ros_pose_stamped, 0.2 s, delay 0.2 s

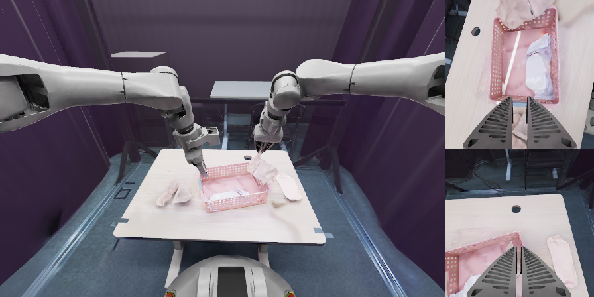R 527 -132 209, 45 3 -89, -6 -100 -6, 8. L 440 106 162, 26 -16 -95, -95 -22 -22, 28. Base. Camera -121 25 641, 84 1 -55, 1 -100 0
right_pose: {position: {x: 0.5271, y: -0.1318, z: 0.2085}, orientation: {x: -0.972, y: 0.036, z: -0.231, w: 0.023}}
right_gripper: {position: 0.0076}
left_pose: {position: {x: 0.4398, y: 0.1059, z: 0.1619}, orientation: {x: -0.766, y: 0.625, z: -0.151, w: 0.021}}
left_gripper: {position: 0.0277}
base: {forward: 0.0000, left: 0.0000, turn_left: 0.000}

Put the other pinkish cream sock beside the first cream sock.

right_pose: {position: {x: 0.5360, y: -0.2191, z: 0.1891}, orientation: {x: -0.961, y: 0.136, z: -0.239, w: -0.003}}
right_gripper: {position: 0.0000}
left_pose: {position: {x: 0.4405, y: 0.0463, z: 0.1495}, orientation: {x: -0.746, y: 0.649, z: -0.141, w: 0.049}}
left_gripper: {position: 0.0279}
base: {forward: 0.0000, left: 0.0001, turn_left: 0.000}
